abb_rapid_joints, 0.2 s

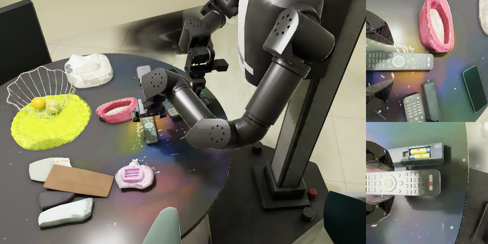R joints -11 -39 44 -118 74 -58 79, 246 -118 39, 16 6 -98, -34 94 0, 47. L joints -38 25 -60 -103 -1 64 -49, 407 -25 80, 6 -46 -88, -99 -14 0, 69. Camera 355 940 1060, -6 -69 -72, -100 8 0
T_ROB_R: MoveAbsJ [-11.1,-38.9,44.5,-117.8,73.8,-58.4,78.7], vmax, fine, tool0;
T_ROB_R: g_MoveTo 47.5;
T_ROB_L: MoveAbsJ [-38.3,24.8,-60.1,-103.2,-1.1,63.8,-49.1], vmax, fine, tool0;
T_ROB_L: g_MoveTo 69.0;

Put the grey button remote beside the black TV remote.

T_ROB_R: MoveAbsJ [-10.9,-38.6,44.8,-116.9,75.3,-58.4,77.3], vmax, fine, tool0;
T_ROB_R: g_MoveTo 2.2;
T_ROB_L: g_MoveTo 69.8;
